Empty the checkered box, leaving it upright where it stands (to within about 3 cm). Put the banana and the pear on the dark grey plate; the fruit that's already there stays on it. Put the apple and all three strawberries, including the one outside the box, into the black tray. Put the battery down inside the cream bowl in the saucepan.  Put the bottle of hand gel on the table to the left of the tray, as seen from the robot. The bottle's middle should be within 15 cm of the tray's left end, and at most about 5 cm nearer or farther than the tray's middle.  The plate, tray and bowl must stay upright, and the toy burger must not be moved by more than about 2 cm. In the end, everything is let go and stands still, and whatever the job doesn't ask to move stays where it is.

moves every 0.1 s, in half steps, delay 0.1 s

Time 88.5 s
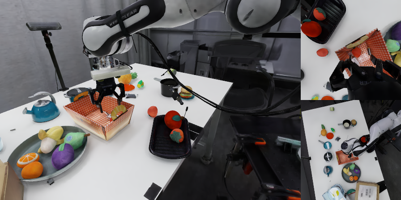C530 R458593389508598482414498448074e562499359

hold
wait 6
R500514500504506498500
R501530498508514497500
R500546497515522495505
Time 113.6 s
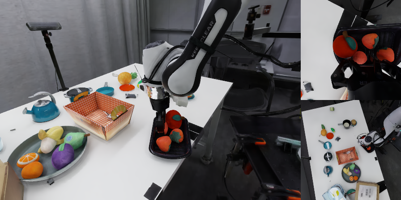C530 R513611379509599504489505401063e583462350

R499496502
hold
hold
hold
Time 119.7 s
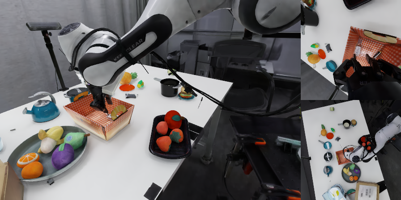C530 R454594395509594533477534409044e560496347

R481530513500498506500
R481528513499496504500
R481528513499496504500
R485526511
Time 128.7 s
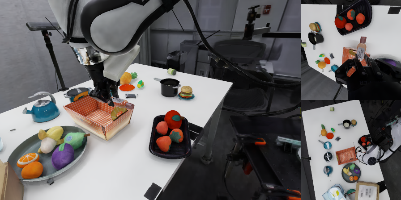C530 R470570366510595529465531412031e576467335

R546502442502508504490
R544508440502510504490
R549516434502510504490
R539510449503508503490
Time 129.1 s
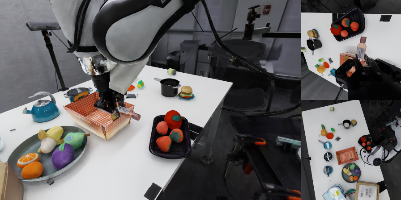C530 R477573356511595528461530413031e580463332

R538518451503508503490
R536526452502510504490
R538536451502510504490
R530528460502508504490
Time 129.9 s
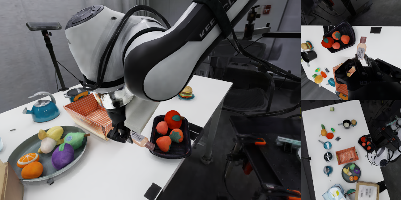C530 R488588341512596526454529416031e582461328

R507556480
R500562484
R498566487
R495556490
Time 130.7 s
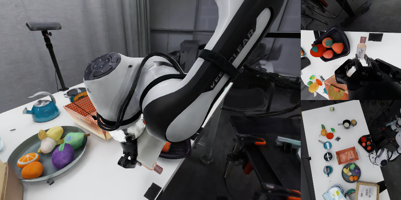C530 R494605336513596527453529417031e577466325

R483520498
R484516500
R483514498
R483514498
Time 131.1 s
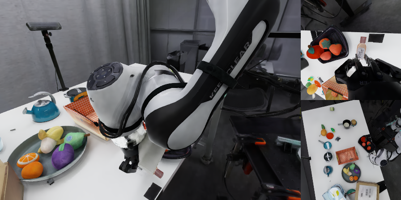C530 R494609335513596527453529417031e575468325

R483516498
R482512500
R482506500
R480500501
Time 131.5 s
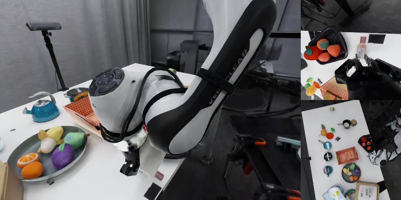C530 R495612335513596526453529417031e574469324

R480496501
R479496500
R480496501503500503516
R482496500503500503516
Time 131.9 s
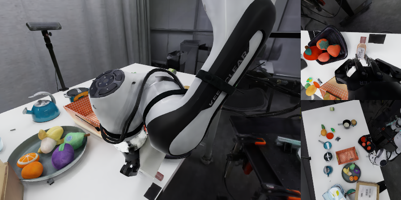C530 R494612335512595527453530417031e574470324

R484498500502500501516
R492502501500500500508
R496502502
R502502504
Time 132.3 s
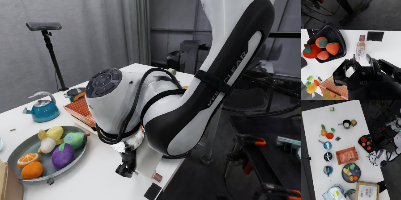C530 R492611335511595528452529417047e574470324

R503502503
R503500503
R504498501
R504496501
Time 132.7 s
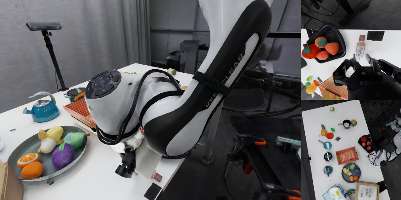C530 R492612335511595528452529417047e573471325

R504496501
R504496501
R503496500
R503496500
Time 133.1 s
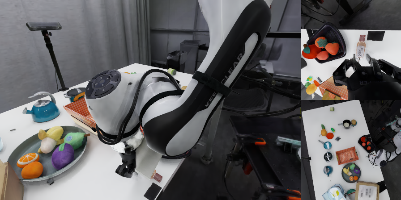C530 R492612335511595528452530417047e573471325

hold
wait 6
R496474499
R490452496
R471422515499506502500
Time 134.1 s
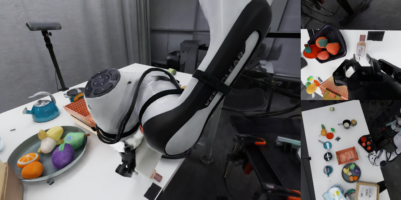C530 R492611335512595528452530417047e574470325

R455402533496514502500
R448406548492528503500
R447420555486542504500
R451444550482548505505
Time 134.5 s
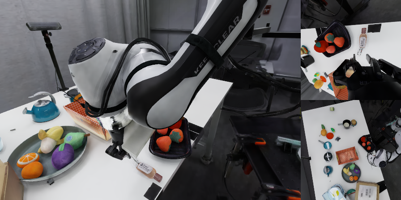C530 R486597341512595527446529421047e577467327

R455462543482552505505
R456472538482554505505
R454478534482556505500
R451482535483556504505
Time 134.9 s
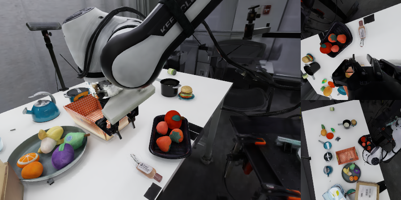C530 R481587349515598516428522434053e577466333

R446486538485558505500
R445488539485558505500
R443488541485558505500
R442488542485558505500
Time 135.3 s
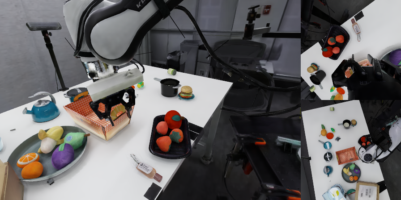C530 R476581357515599505412516454057e575468337

R441486544485558505500
R439486542483558507506
R439488542483558507506
R439488542483558507507
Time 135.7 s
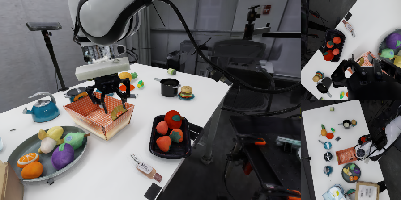C530 R470576364512599495403511478061e573471342

R438488544485558505500
R438490544485558505500
R435490544485558505500
R435492544485556505500
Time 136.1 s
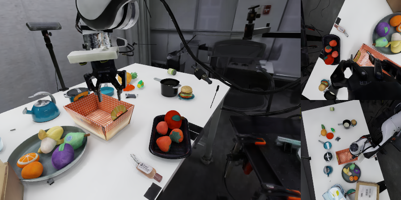C530 R464571372507599485400507504066e571475347

R434494546483556507500
R431498546483556507505
R430504547483558507505
R428526546483558504500
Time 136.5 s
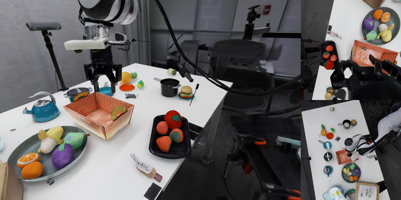C530 R458567380498598478405505530069e569480352

R427548545483558504500
R438580523486546504500
R449604503489534504500
R457616489493528505500
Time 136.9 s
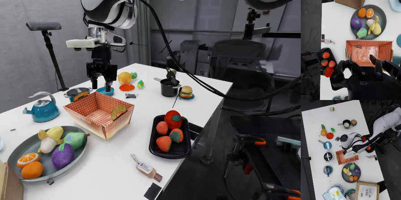C530 R452571387492596472415507551071e566487357

R459590486498520506500
R465584483498516506500
R469576481498512506500
R470574482498510506500
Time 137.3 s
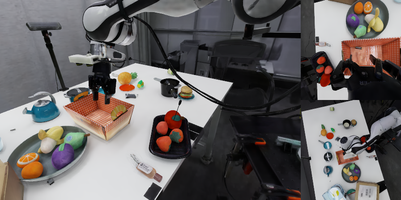C530 R450584387490595471418509557071e564493358

R472572484500508506500
R473568485500508506500
R474552488500508506500
R474544488500508506500
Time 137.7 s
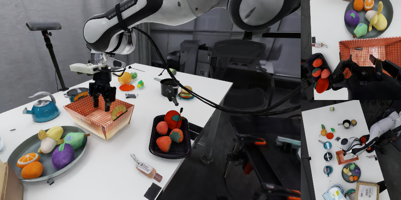C530 R449591385490595471419509557071e562497358

R475540489500508506500
R475538489499508507500
R475540489499506507500
R475542489500506506500
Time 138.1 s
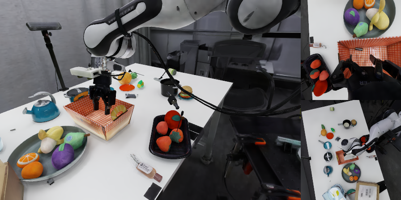C530 R449594385490595471419509558071e562498358

R475544489500506506500
R475540489500506506500
R474532490500506506500
R475526492500506506500
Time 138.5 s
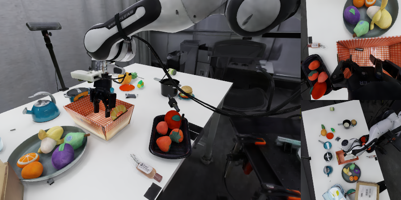C530 R449597384490595471419509558071e562499358

R474522493499506507500
R475522492499506507500
R475522492499506507500
R481522494500504506500
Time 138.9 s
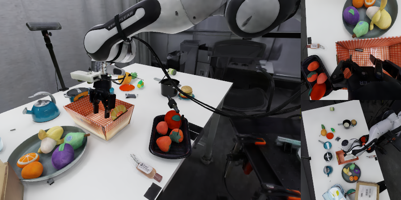C530 R448598384489595471419508559071e561500358

R487516497
R493508499
R497500503
R500496506
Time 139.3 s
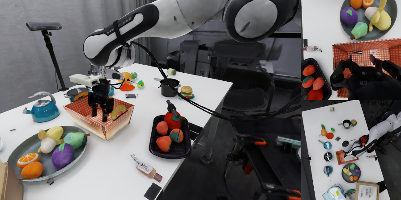C530 R446601383486595471420507560071e561502357

R503494505
R503496503
R504498498
R504500498
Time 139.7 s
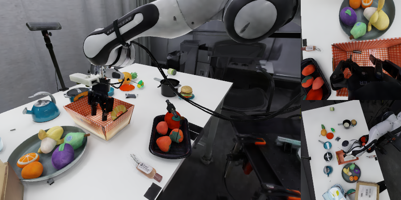C530 R445600384486595471420506560071e560502357

R505500497
R504500498
R504500498
R504500498
R504500498
R504500498
R504500498
R504500498
R504500498
R504500498
R504500498
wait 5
R501514496503500497500
R501530490
R501532490
R497540492504502495500
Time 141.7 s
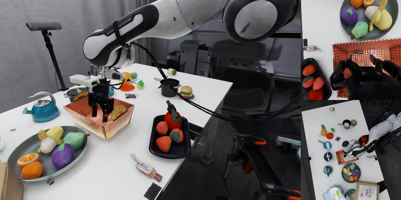C530 R446602382487595471420507559071e560503357

R493542496504502498500
R490540499506502500500
R486536501506502500500
R483532504506502502500
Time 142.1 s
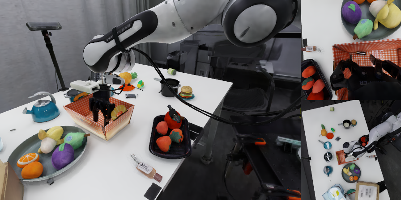C530 R448606380490595470420510559071e560504356

R479530506507502504500
R476528506507502504500
R475530507507502504500
R475528507506502505500
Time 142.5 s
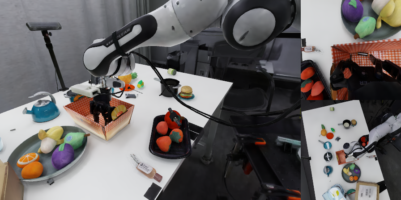C530 R448609379491595470420511559071e559506356

R475522510506502505500
R475518510506502505500
R475512510506502505500
R477510512506502505500
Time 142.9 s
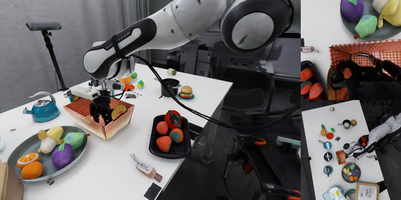C530 R448611379491595470420511559071e559507356

R477510512506502505500
R477510512506504505500
R481510510505502504500
R488510508
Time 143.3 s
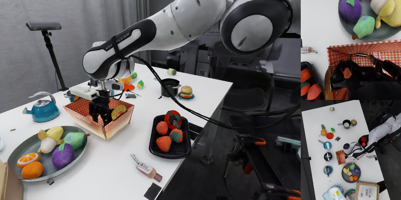C530 R446611379489595472420509560071e559508356

R493506505
R497502503
hold
R502496501
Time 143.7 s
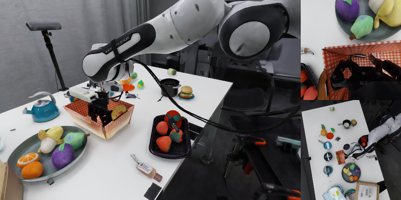C530 R445613380488596473420507560071e558511356

R503496500
R504498498
R504498498
R504498498
R504498498
R504498498
R504498498
R504498498
R504498498
R504498498
R504498498
R504498498
R504498498
R504498498
R504498498
R503496500
R501496498
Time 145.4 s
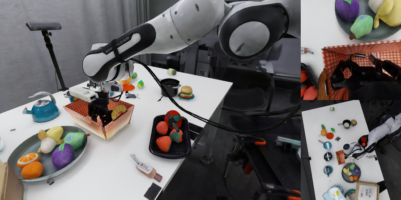C530 R445613380488596473421507560071e558511356

R501496498500500500460
R501498498500500500460
R503500500500500500460
R500502500500500500460
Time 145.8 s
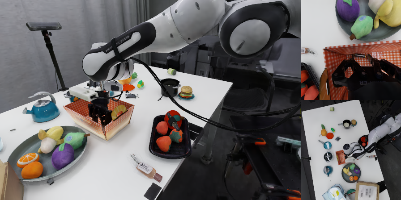C530 R445612380488595473421508560051e558510356

R500502500502500501460
R499502502502500501460
R499502502502500501460
hold
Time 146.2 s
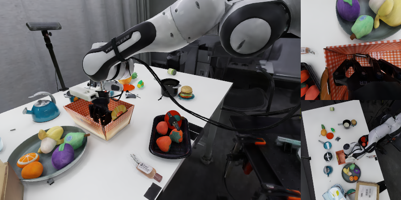C530 R446612380489595473421508560047e559509356

R496502502
R496502502
R496502502
hold
hold
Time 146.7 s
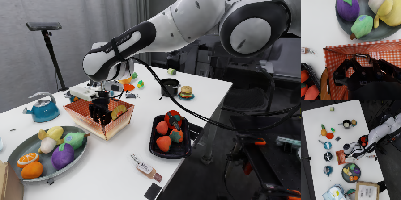C530 R445612380488596473421507561047e559509356

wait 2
R499480502
R499456504
R499418510
R501386514
R507356519
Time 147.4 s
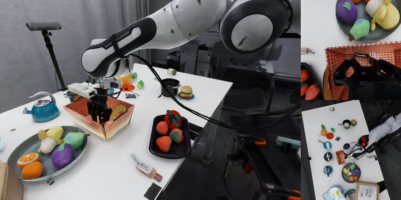C530 R443607381486596474420505560047e559507356

R513338522498500493490
R541352547499500492490
R563372571502498491490
R581418584504498493490
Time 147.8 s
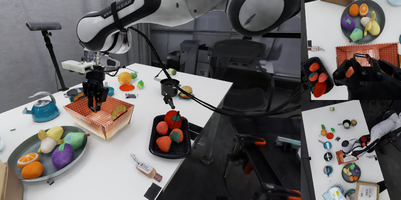C530 R443585385485596475419503559047e562497356

R591454582504494493490
R594478574504492493490
R574490552501494493490
R570494550504494495490
